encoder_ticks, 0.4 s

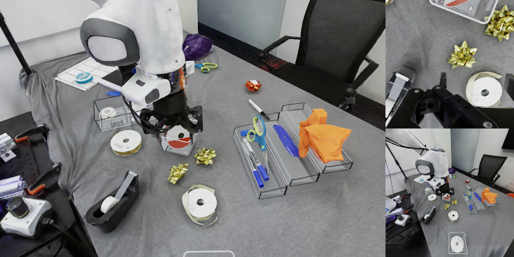R joints -9 21 -27 -122 16 142 79, 474 -333 149, 2 0 -100, 80 -59 2, 76. Camera 268 -727 592, 41 62 -67, 81 -58 -4
1950,2284,1743,657,2225,3659,2947,76

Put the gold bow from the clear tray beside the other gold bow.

1953,2280,1741,656,2209,3639,2960,76
